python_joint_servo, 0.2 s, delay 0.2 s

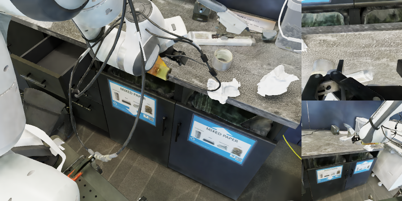R joints 24 15 -9 -138 5 188 0, 612 154 127, 54 11 -83, -19 98 1, 87. Camera 50 -275 726, 47 44 -76, 68 -73 0
arm.servo_j([0.424, 0.270, -0.157, -2.410, 0.081, 3.282, 0.006])
arm.gripper.move(0.087)

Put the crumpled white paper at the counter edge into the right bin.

arm.servo_j([0.338, 0.156, -0.182, -2.361, 0.083, 3.036, -0.043])
arm.gripper.move(0.088)
